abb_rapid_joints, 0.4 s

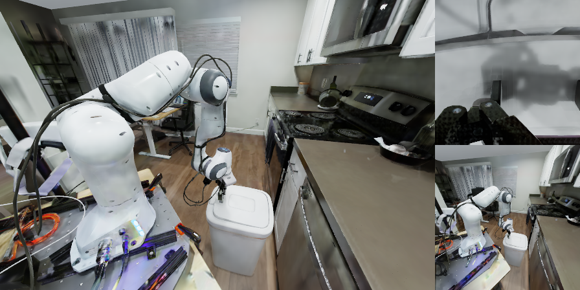R joints 10 63 0 -121 1 184 63, 455 78 -309, -1 0 -100, 81 59 -1, 64. Camera 32 -418 401, 54 70 -46, 79 -61 0
MoveAbsJ [9.7,63.5,0.1,-120.6,0.5,184.1,63.3], vmax, fine, tool0;
g_MoveTo 63.6;

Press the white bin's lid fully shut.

MoveAbsJ [10.3,67.3,-0.3,-117.0,1.5,184.6,62.7], vmax, fine, tool0;
